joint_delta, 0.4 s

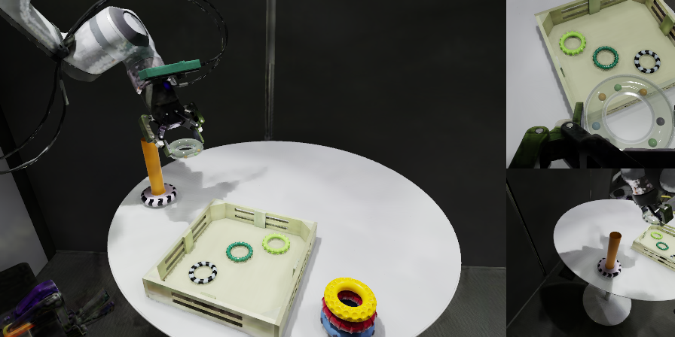R joints 43 23 -18 -108 -30 110 -48, 549 124 213, 1 -64 -77, -100 0 -1, 85. Camera 175 -487 548, 61 63 -48, 72 -70 0

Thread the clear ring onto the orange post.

R524544524609547386522460
